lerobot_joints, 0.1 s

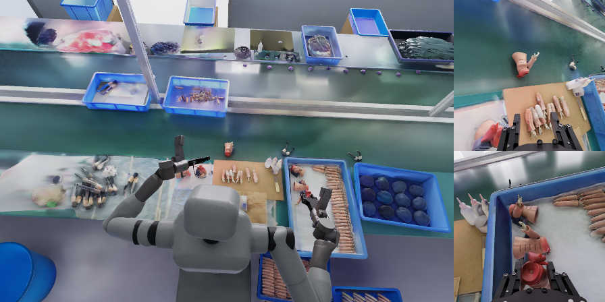R joints -63 27 50 -125 54 29 13, 286 -468 99, 81 1 -59, -12 -98 -18, 37. L joints -16 44 27 -121 -111 36 42, 444 84 147, 56 -60 -57, -18 -76 62, 45. Camera -167 -36 1328, 49 0 -87, 5 -100 2
{"right_j1.pos": -63.3, "right_j2.pos": 27.2, "right_j3.pos": 49.8, "right_j4.pos": -125.5, "right_j5.pos": 54.3, "right_j6.pos": 29.0, "right_j7.pos": 12.7, "right_grip.pos": 52, "left_j1.pos": -15.5, "left_j2.pos": 44.5, "left_j3.pos": 26.8, "left_j4.pos": -121.1, "left_j5.pos": -111.0, "left_j6.pos": 36.4, "left_j7.pos": 41.7, "left_grip.pos": 64}

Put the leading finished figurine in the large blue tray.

{"right_j1.pos": -62.8, "right_j2.pos": 27.3, "right_j3.pos": 48.0, "right_j4.pos": -123.9, "right_j5.pos": 53.2, "right_j6.pos": 27.4, "right_j7.pos": 12.9, "right_grip.pos": 0, "left_j1.pos": -15.5, "left_j2.pos": 44.5, "left_j3.pos": 26.8, "left_j4.pos": -121.1, "left_j5.pos": -111.0, "left_j6.pos": 36.4, "left_j7.pos": 41.7, "left_grip.pos": 66}
